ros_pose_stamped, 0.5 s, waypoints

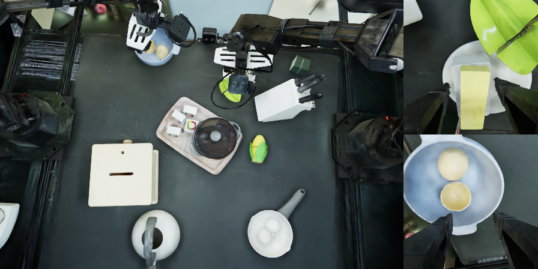R -244 -170 97, -3 -8 -100, 97 -23 -1, 38. L -203 113 28, 2 16 -99, -7 -98 -16, 46. Camera 162 7 754, -22 -1 -97, -6 100 0
right_pose: {position: {x: -0.2444, y: -0.1698, z: 0.0973}, orientation: {x: 0.784, y: 0.620, z: -0.035, w: 0.024}}
right_gripper: {position: 0.0380}
left_pose: {position: {x: -0.2029, y: 0.1132, z: 0.0277}, orientation: {x: -0.996, y: 0.038, z: -0.008, w: 0.079}}
left_gripper: {position: 0.0463}

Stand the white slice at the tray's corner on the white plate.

right_pose: {position: {x: -0.0738, y: -0.1058, z: 0.1206}, orientation: {x: 0.734, y: 0.679, z: 0.012, w: -0.023}}
right_gripper: {position: 0.0364}
left_pose: {position: {x: -0.1907, y: 0.1137, z: 0.1424}, orientation: {x: -0.998, y: 0.037, z: 0.002, w: 0.059}}
left_gripper: {position: 0.0472}
